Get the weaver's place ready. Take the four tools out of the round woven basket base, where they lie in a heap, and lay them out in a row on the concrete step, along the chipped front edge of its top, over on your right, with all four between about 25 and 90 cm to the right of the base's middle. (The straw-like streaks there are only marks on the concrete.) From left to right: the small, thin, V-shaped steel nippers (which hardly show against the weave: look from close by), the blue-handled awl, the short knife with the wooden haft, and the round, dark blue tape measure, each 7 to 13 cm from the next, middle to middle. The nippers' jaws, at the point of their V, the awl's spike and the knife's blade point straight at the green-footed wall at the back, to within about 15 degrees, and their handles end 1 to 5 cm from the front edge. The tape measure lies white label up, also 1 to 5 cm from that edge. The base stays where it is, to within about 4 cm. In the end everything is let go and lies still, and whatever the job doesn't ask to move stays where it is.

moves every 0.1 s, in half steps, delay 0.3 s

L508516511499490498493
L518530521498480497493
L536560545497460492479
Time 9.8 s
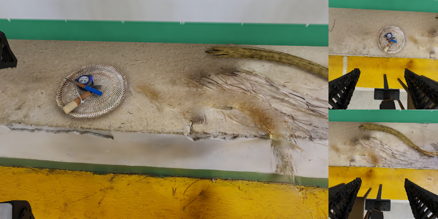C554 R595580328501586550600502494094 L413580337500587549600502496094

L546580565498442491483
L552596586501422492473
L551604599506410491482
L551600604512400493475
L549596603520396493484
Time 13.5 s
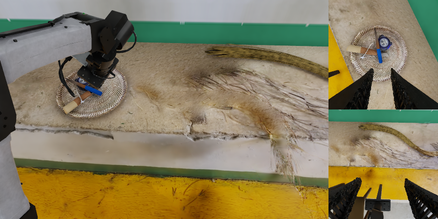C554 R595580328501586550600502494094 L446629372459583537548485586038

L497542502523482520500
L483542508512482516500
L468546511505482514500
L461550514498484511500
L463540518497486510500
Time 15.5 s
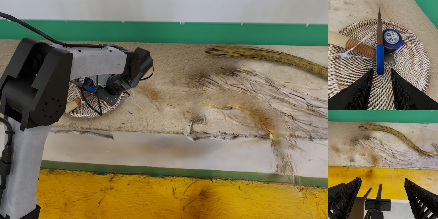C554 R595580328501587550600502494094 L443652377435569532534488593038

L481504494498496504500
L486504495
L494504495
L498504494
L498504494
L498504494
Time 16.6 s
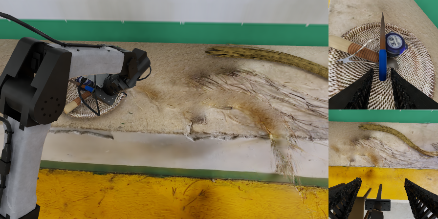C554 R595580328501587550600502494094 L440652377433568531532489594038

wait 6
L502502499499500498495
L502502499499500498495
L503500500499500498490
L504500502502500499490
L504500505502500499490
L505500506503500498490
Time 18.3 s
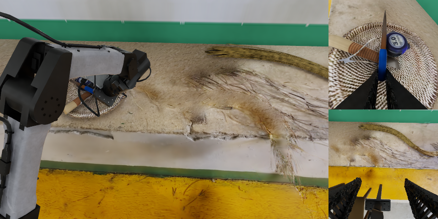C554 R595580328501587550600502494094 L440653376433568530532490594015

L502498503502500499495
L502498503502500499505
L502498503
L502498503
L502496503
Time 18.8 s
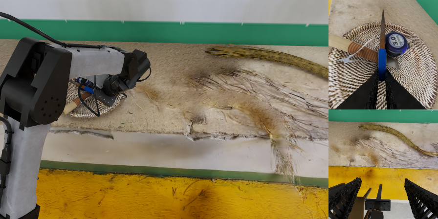C554 R595580328501587550600502494094 L440653376433568530532490594014

L502498503
L502498503
L502496503
L502498503
L502496503
L502496503
L502478503506500498500
L501458504509500496500
L501422504518500491500
L501388504526500488500
L498376504529500488500
L494390499524500492500
L491436492513500498500
L489472488
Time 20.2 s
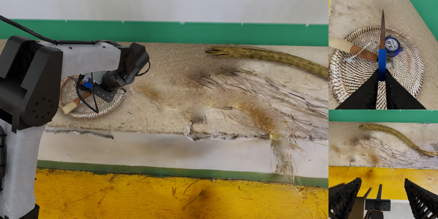C554 R595580328501587550600502494094 L442645377437569535531482593014

L488488487
L489488488
L489488488
L489486488
L491484492
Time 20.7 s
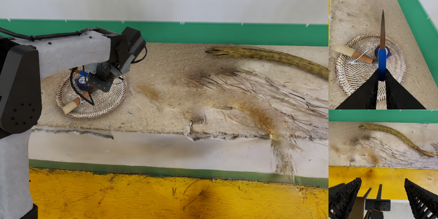C554 R595580328501587550600502494094 L442636378439569540530473592014

L495480496
L494484499
L494492499
L494500499
L496502498
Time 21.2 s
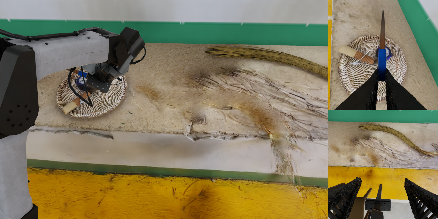C554 R595580328501587550600502494094 L441635377440569540530473591014

L496502498
L498504497
L499504498
hold
hold
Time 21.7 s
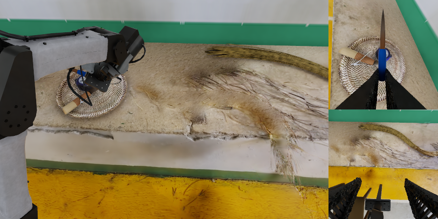C554 R595580328501587550600502494094 L441634377439568541530472591014

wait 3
L520506493493508500500
L540508487486516498500
L581512475473532498500
L620516463462548493500
L651520455456560491500
L663530451450568490500
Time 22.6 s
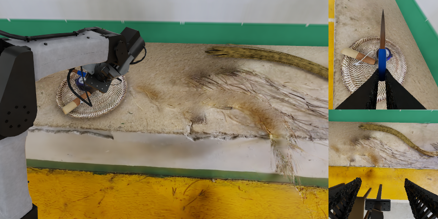C554 R595580328501587550600502494094 L442634376439568540533475591014

L662540446448572491500
L661548442450574493500
L661548442452578493500
L666544441457582492500
L670544443461584492500
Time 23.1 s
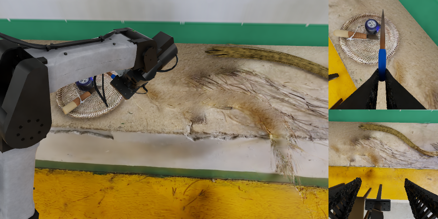C554 R595580328501587550600502494094 L470634367457578545564492576014

L670544443466586491500
L665548447473584490500
L662550449476582488500
L644550459482572486500
L632548469488562484500
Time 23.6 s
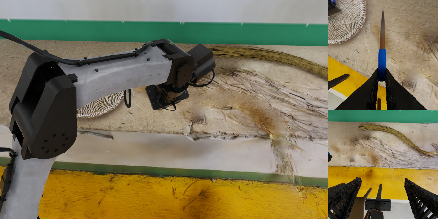C554 R595580328501587550600502494094 L496638358478587543591502542014

L604550479490544487500
L589550489492528489500
L572548496493518490500
L555548497493512490500
L544542495493510490500
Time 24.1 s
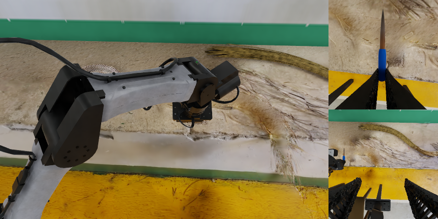C554 R595580328501587550600502494094 L515646348494592539600506503014

L540536497494508489500
L540534497494508489500
L540534497494508489500
L538532497494508489500
L538526497494508489500
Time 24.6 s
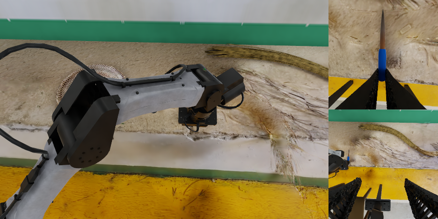C554 R595580328501587550600502494094 L519651348494593537600507498014

L538522497494508489500
L536522495494508489500
L536522495494506489500
L536522495494506489500
L532518496496506491500
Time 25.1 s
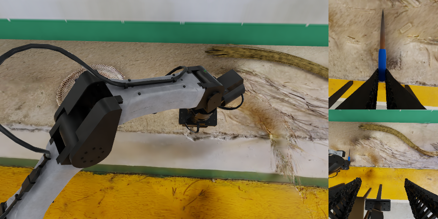C554 R595580328501587550600502494094 L519653348494593537600507497014

L523508498498504491500
L519502498500504493500
L510502500
hold
L496502501
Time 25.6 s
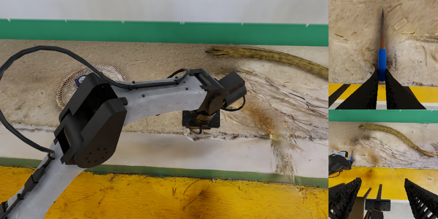C554 R595580328501587550600502494094 L523655348498594535600504495014

L496502501
L496502501
L496500501
L496502501
L496502501
L496502501
L496502501
L496500501
L496502501500498503526
L496500501500498503526
L496500501500498503516
L496498501
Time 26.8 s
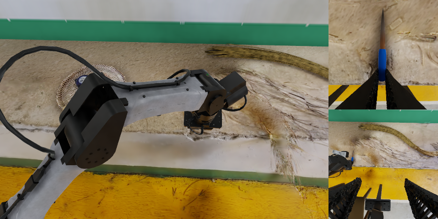C554 R595580328501587550600502494094 L525656348501594535600502494019

L498494501500498500500
L498488501
L498470501504498495500
L501450502505500494500
L502406503511500484500
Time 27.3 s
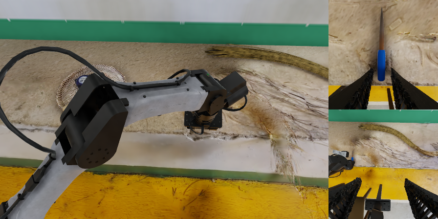C554 R595580328501587550600502494094 L525655348501593536600502494039

L502360503515498476500
L463330518519496476500
L424318529520494477500
L380360540522486486517
L354406559525478494517
L345448563527474500521
L352464563528474501513
L358458564534476499519
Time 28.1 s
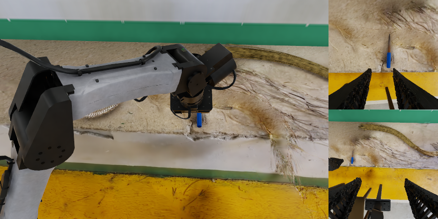C554 R595580328501587550600502494094 L513634350507590542600494497051

L359446568539476496513
L358438571544476495519
L359438573544476495513
L359442573545478496507
L358446571543480498500
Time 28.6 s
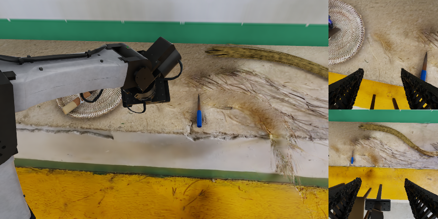C554 R595580328501587550600502495094 L482635359492586550599500515082

L359452568542480499500
L361454569543482500500
L381462561540486500500
L399468555536488501500
L430470547530494500500
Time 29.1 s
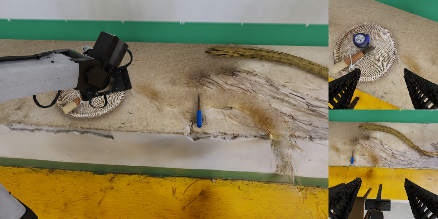C554 R595580328501587550600502495094 L451634370481577560595499531092

L450472540526496498500
L473472528522500499500
L489476518516502498500
L500478513513504498500
L500480510512502496500
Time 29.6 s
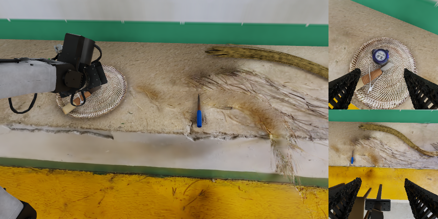C554 R595580328501587550600502495094 L433636377474571565592498539092

L500482507512502496500
L500482507511502494500
L499482506509502496500
L499480506508500497500
L501480504508500497500
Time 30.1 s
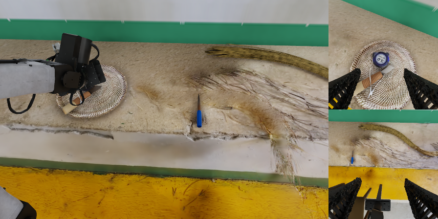C554 R595580328501587550600502495094 L432635378473569568592497539092

L503482500506500498500
L503488500
L502494499
hold
hold
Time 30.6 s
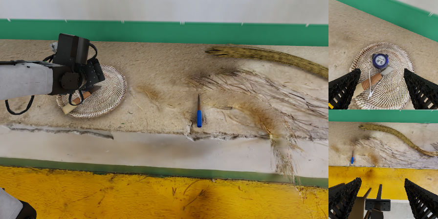C554 R595580328501587550600502495094 L432634379475567570592495539092

hold
L495520506491508502500
L489540516485514504500
L484558525478520504500
L484572532475524506500
L492572536475524504500
L499560536480522503500
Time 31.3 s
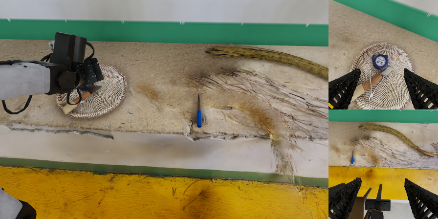C554 R595580328501587550600502495094 L431634380477568570593495536092

L501546532484516502500
L502542526487510502500
L501540522488506501500
L499542518488504501500
L496538515491502502500
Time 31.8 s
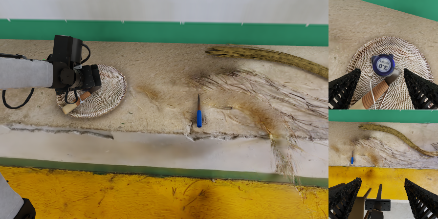C554 R595580328501587550600502495094 L428644383482575564596500527092

L495536516491500502500
L496532518491500502500
L496530518493500500500
L496530515493500500500
L497530512491500502500
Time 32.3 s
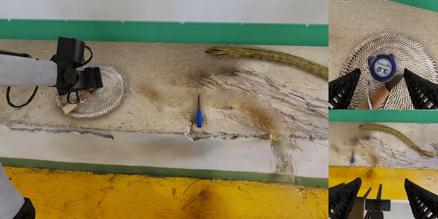C554 R595580328501587550600502495094 L428649385482577561597502525092

L497528512493500500500
L497524512493500500500
L496522508493500500500
L498522507494500502500
L498522507493500500500
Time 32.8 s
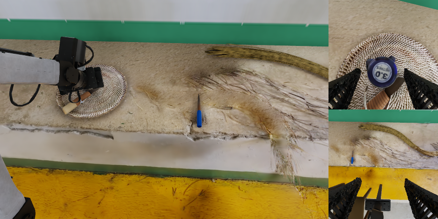C554 R595580328501587550600502495094 L428650387482578560597503525092

L498522507493500500500
L498520504494500502500
L498514497
L499506496
hold
hold
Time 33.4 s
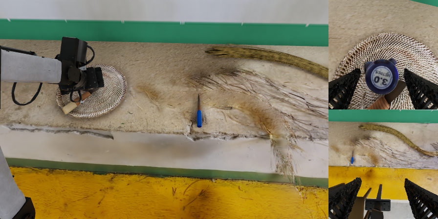C554 R595580328501587550600502495094 L427652388482579559597503526092

hold
hold
L500500500500500500495
L500500500500500500495
L500500500500500500490
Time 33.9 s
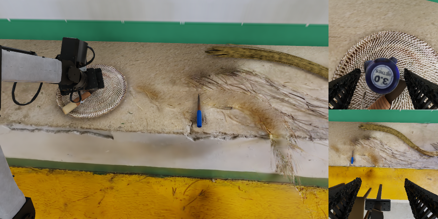C554 R595580328501587550600502495094 L427653388482579558597504525092

L500500500500500500490
L500500500500500500490
L500500500500500500490
L500500500500500500490
L500500500500500500490
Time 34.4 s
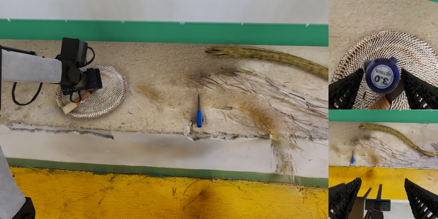C554 R595580328501587550600502495094 L427653388482579558597504525078

L500500500500500500490
L500500500500500500490
L500500500500500500490
L500500500500500500490
L500500500500500500495
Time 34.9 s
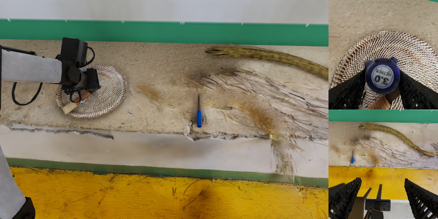C554 R595580328501587550600502495094 L427653388482579558597504525061

L500500500500500500495
L500500500500500500495
L500500500500500500505
hold
hold
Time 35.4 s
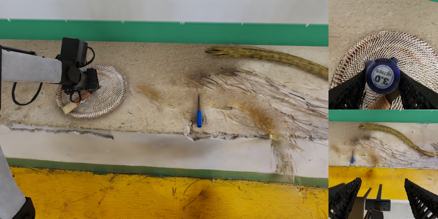C554 R595580328501587550600502495094 L427653388482579558597504525061

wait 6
L500480500504500499500
L501460502509500498500
L500424503518500497500
L500390503526500495500
L501372504531500494500
L501374504532500496500
L500414500522500496500
L498454494513500498500
L498474491509500498500
L500476493509500498500
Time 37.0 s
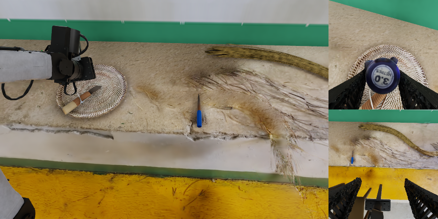C554 R595580328501587550600502495094 L427639389483573566597499526061

L498472494509500498500
L499470496509500498500
L500470500509500498500
L500472503509500498500
L501484504506500498500
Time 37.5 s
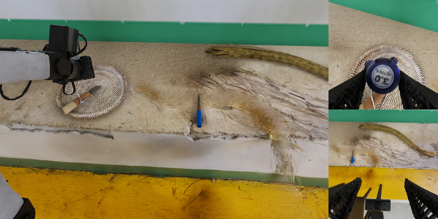C554 R595580328501587550600502495094 L427638388483573567597499526061

L501496502
L501500504
L501500504
L502496506
L501498504
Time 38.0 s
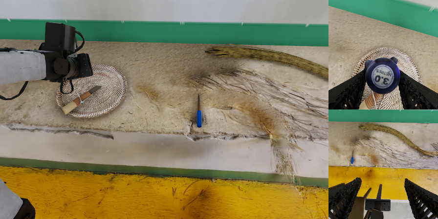C554 R595580328501587550600502495094 L427635388483571569597498526061

hold
hold
hold
hold
L519502496498506501500
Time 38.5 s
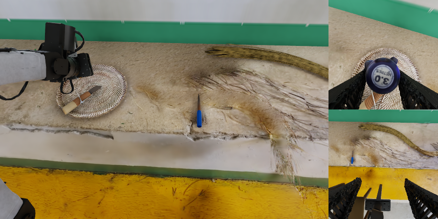C554 R595580328501587550600502495094 L427634388484570569597497525061

L540502490496510501500
L582504479491522502500
L617506470487532502500
L646508458485540504500
L655506454482544503500
L654502455485544504500
L653500458485544504500
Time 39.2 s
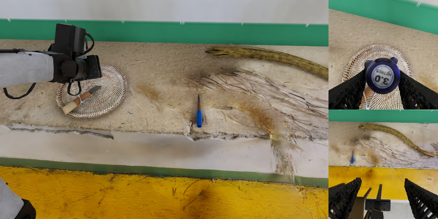C554 R595580328501587550600502495094 L438635386490571569599498516061

L652508456486544505500
L652522453485546506500
L651536452483546508500
L650544447484548509500
L650538447488548507500
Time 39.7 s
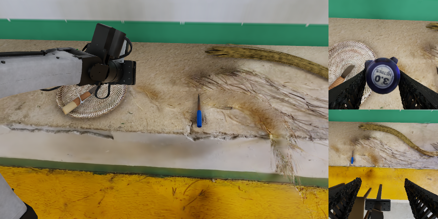C554 R595580328501587550600502495094 L469632379511573567599497487061

L652534449492548506500
L653530451495548504500
L656530451498548504500
L656532451500548503500
L658530451503548500500
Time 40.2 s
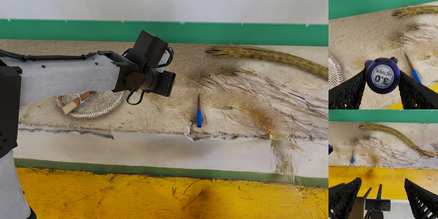C554 R595580328501587550600502495094 L499634371530575559591497458061

L660530453506548498500
L662530453509548498500
L665530454512548496500
L665532454515548494500
L652536453515544494500
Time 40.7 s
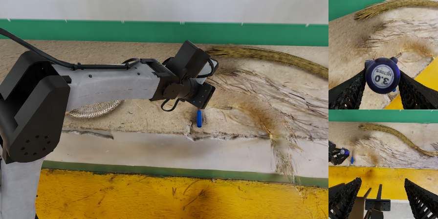C554 R595580328501587550600502495094 L529637363547573550575497434061

L642540456515540494500
L617544463512534496500
L600546467511528494500
L574550472506520498500
L560552477503514500500
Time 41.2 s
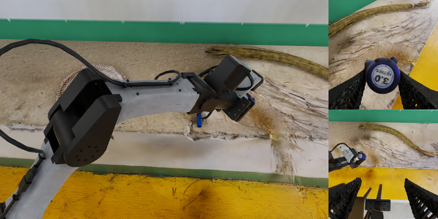C554 R595580328501587550600502495094 L557640357562566543556501417061

L544550479501510502500
L533550480500510503500
L523550480498508504500
L521548482498508504500
L520546483500508503500
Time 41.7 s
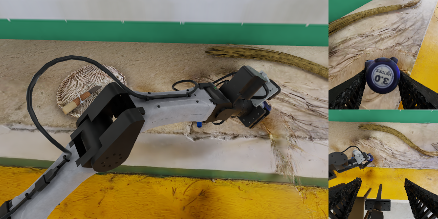C554 R595580328501587550600502495094 L568645355567563540549503413061

L518544481498508501500
L518538481498508501500
L518536481498506501500
L516538481498506501500
L516538481497506502500
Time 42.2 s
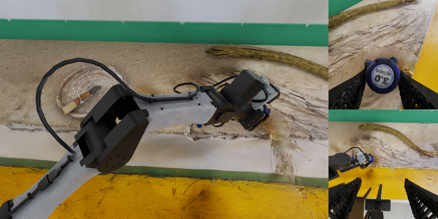C554 R595580328501587550600502495094 L568649355566564539548504412061

L516538481498506504500
L514540482498506504500
L512536483498506504500
L509520486
L508498494
